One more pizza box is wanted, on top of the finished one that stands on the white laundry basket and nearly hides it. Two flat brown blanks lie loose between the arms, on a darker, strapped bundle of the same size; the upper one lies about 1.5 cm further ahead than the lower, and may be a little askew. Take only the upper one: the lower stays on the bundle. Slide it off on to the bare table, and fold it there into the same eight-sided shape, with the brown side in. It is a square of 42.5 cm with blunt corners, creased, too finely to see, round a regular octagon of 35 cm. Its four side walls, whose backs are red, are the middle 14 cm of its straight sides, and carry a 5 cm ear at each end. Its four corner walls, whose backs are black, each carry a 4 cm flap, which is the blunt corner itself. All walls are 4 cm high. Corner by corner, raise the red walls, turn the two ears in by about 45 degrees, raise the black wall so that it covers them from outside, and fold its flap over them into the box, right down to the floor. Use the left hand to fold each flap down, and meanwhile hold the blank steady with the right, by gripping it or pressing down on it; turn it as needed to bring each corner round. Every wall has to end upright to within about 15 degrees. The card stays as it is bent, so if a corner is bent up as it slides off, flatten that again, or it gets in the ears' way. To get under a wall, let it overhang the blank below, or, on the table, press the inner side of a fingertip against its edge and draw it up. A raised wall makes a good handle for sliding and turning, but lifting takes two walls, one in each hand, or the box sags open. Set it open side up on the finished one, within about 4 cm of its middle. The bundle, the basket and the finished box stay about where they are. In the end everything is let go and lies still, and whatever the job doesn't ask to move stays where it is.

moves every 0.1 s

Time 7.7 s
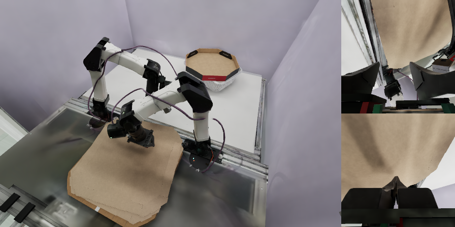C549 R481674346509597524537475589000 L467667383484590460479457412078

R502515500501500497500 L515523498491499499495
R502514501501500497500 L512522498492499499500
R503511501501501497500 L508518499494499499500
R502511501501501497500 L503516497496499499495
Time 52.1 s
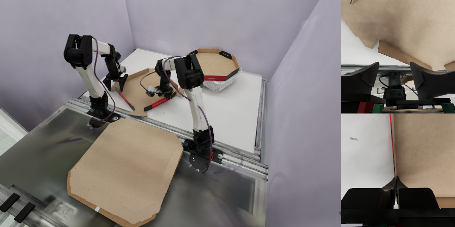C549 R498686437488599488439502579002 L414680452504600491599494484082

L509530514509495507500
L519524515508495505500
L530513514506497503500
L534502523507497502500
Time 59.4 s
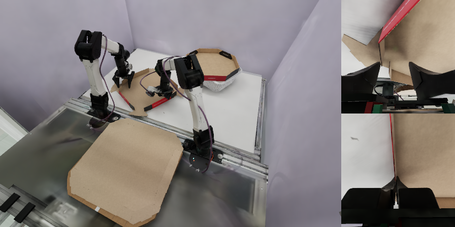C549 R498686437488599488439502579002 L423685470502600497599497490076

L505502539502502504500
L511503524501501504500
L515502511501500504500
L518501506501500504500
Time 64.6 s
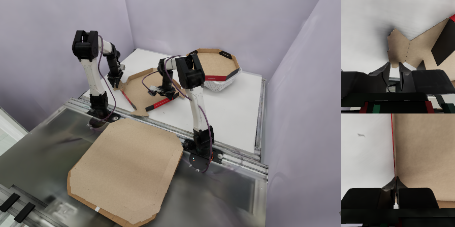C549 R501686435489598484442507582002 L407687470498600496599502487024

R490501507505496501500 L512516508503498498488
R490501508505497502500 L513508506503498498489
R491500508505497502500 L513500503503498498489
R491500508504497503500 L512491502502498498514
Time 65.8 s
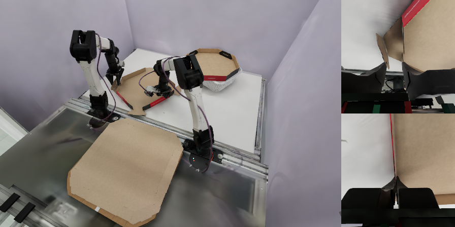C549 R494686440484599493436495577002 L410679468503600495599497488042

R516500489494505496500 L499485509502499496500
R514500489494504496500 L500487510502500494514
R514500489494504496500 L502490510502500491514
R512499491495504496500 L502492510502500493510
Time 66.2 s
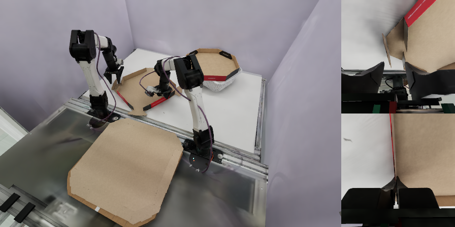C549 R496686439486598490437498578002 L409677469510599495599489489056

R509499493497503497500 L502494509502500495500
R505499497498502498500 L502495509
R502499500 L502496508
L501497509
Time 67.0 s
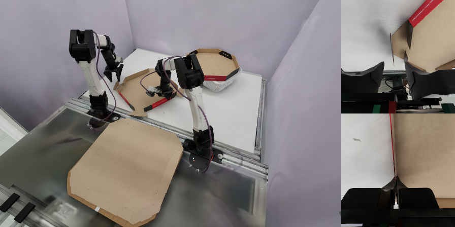C549 R498686436487598487439503579002 L410674471514599497598486489056

R499500504 L499503500
R499500504 L499502500
R500501503
R500501503
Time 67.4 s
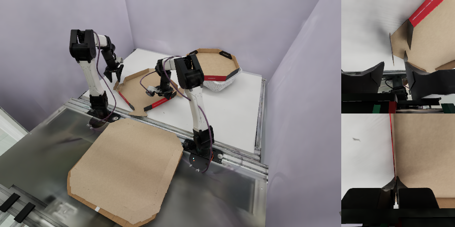C549 R498686437487598487439502579002 L410675471514599496598486489056

R500501502
R499493502499500503500 L502504501500500497514
R499485502496500506500 L504509502499501493514
R499478501494500510500 L507517503499500489524
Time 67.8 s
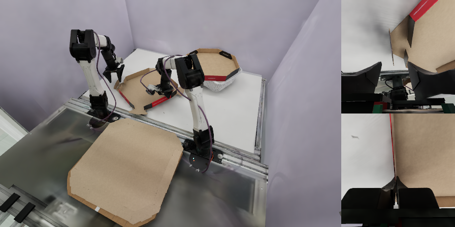C549 R498683439485598488440500580002 L410676471516599495598483489072

R498475496490499512500 L510525505499500486515
R497486490490498510500 L512528504500500487511
R495494486491497506500 L513528501500501488500
R494503484492497504500 L515521499501501492500
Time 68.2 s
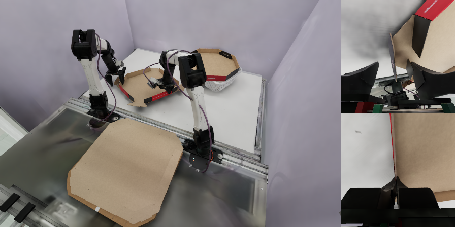C549 R499677441478597486441498581002 L412683471526596493596473490084

R494505486493497503500 L516514499502501494500
R494508488495497501500 L518507498502500496500
R495512489496497500500 L519502496
R495514489497497498500 L525496494501500500500
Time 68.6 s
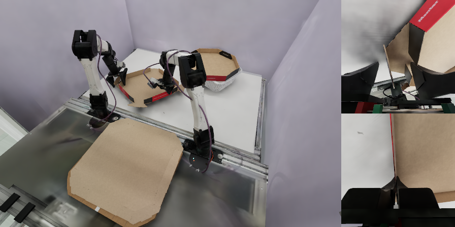C549 R499677440478596485441499581002 L415685471528596493595471489084

R497517490499498497500 L528490492501499502500
R497519491500498496500 L528488493502498506500
R497520492501498495500 L524487494503497510500
R497517494502499494500 L517490494503496514492
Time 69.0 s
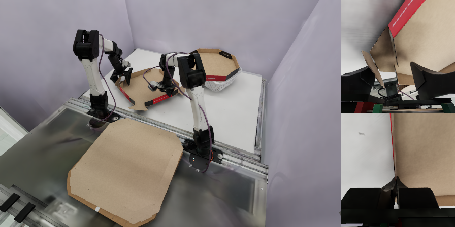C549 R500681438482597483441503581002 L423683470523597494596477486084

R495516497504498495500 L514492495503496516492
R493515499505498496500 L512494495503496516488
R491515500505498497500 L510494497503496515493
R491511500504498498500 L506496496503496513493
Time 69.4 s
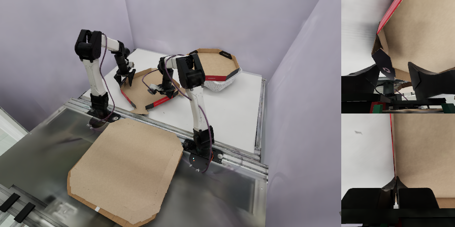C549 R500684438486598486440503580002 L427682469508600495598491485071

R492508500503498499500 L503498497503496513500
R494507498 L497484497503496510500
R497507497 L493471497502497507500
R497507496 L492466497502497504500
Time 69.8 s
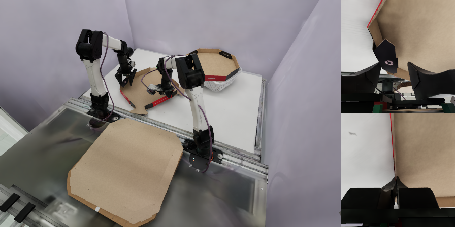C549 R499685439486598488440501580002 L427679469501600496599498486070

R498507495 L492464497502497503489
R499505495 L492468495502498503489
R500503496 L492472495501498503492
L492480495500498503500
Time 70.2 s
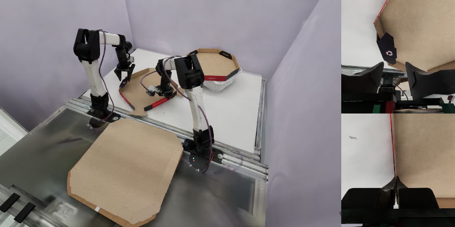C549 R498686438486598488439501579002 L427671469501600497599499486059

L489487497501498502488
L486493499501498502488
L485496500502498502491
L485497500502499502500
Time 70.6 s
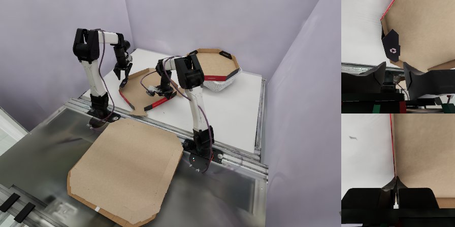C549 R498686438486598488439501579002 L424670469501600496599499488047

L486498500502500502500
L486499500502501502500
L487499499502501502500
L490499499502500502500
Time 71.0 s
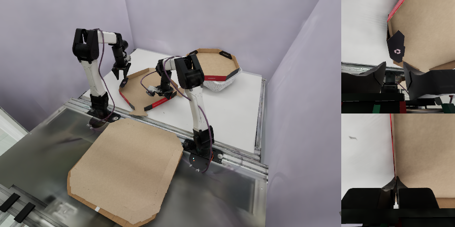C549 R498686438486598488439501579002 L422670470501600496599499488047

L492499498502500502500
L494499497502500502500
L494499497502500502500
L495499497502500502500
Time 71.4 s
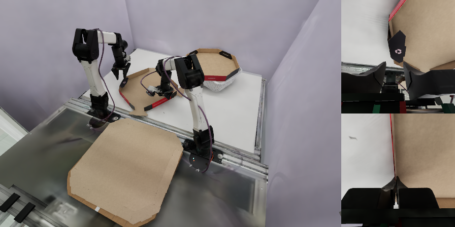C549 R498686438486598488439501579002 L421670470501600496599499488047

L495499497502500502500
L495499498
L497500500
L498501501
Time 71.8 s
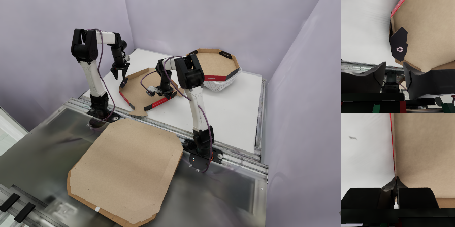C549 R498686438486598488439501579002 L420669469500600497599500488047

L500501502
L500501501
hold
hold
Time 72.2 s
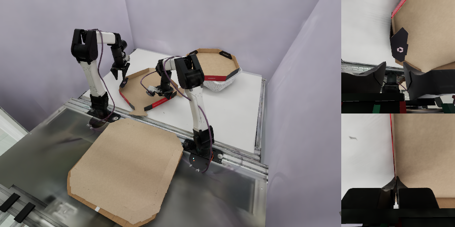C549 R498686438486598488439501579002 L420669469499600498599500488047

hold
hold
L500512502
L499524503
L499529504
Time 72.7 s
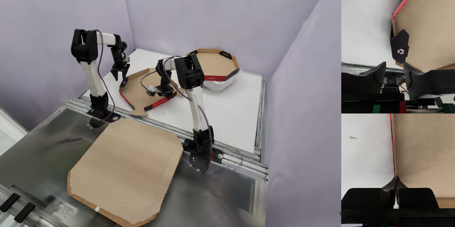C549 R498686438487598488439501579002 L420672469499600498599500488047

L500530505
L502526506
L502523505
L502521504500500500495
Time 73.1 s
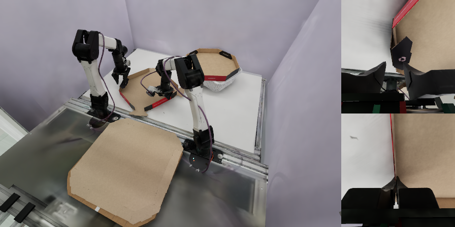C549 R498686437487598488439502579002 L420678469499600498599500488047

L501520504500500500495
L499519503499500500490
L497518503499500500493
L496517503499500501486
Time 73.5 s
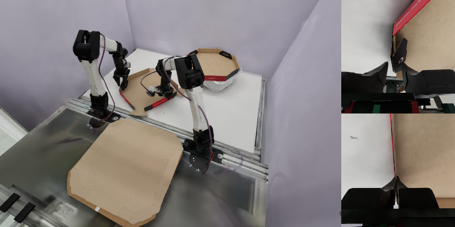C549 R498686437487598488439502579002 L419683469500600499599500488035

L495516502499500501490
L499514502499500501485
L502511501499500500491
L502509501499500501476
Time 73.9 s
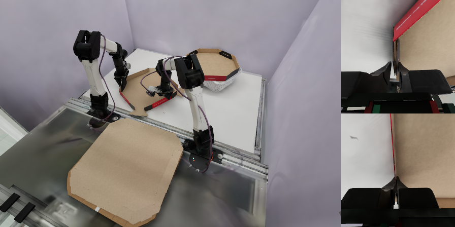C549 R498686437487598488439502579002 L419685470501600499599499489016

L500509501499500502481
L499509501499500503489
L497508501499500503495
L497508501499500503500
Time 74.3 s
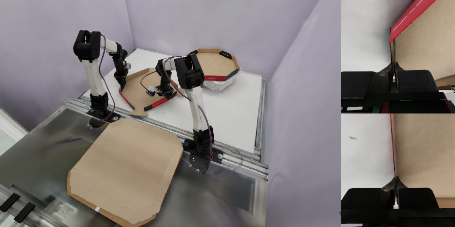C549 R498686438487598488439501579002 L420685469502600499599498489006

L497508501499500503500
R500499500500501500530 L497508501499500503496
R500500500500501500530 L497508501499500503496
R499500500500501500525 L497508501499500503496
R497500503 L497508501499500503496
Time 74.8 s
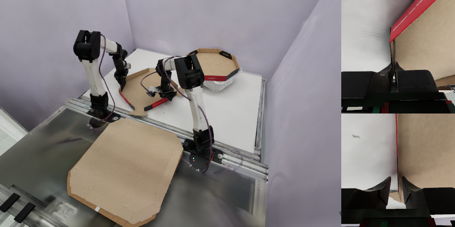C549 R499686437489599487439503579030 L420685470502600499599498489006

R496499503 L497508501499500503496
R496499504 L497508501499500503496
R496499504 L497508501499500503496
R496489504502500502521 L497508501499500503496
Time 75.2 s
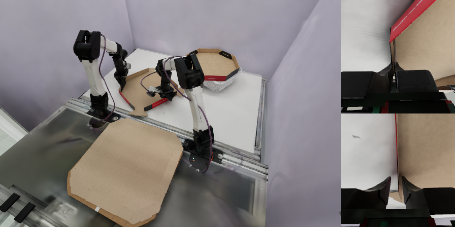C549 R499686437489599487440504580033 L420685469502600499599498489006

R496479504502500502521 L497508501499500503496
R496466504502500502515 L497502500499500503496
R496452504 L497496498499500503496
R491457498504500499500 L498495504499508503496
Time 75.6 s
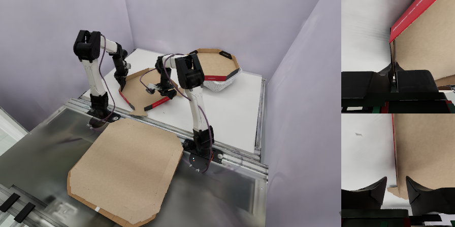C549 R498680438488599489440502580051 L420685470502600499599498488006

R487467490505500496500 L498495510499517503496
R483481482505499493500 L502495522500524503496
R481488481506499491500 L507495530499529502496
R484491483507501490506 L513495535499532500496
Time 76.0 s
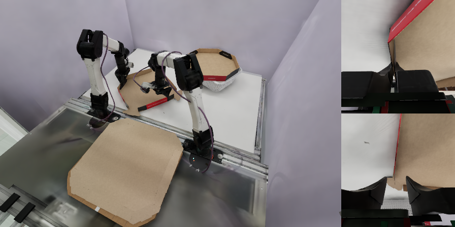C549 R492674434493600493438501579051 L419685476498600499596501471006

R487492484507502489506 L517495535499533499495
R493493491506502492505 L520495533499533499495
R499494496504502495500 L523495531498533499495
R504495500503502497500 L526495529498533499495
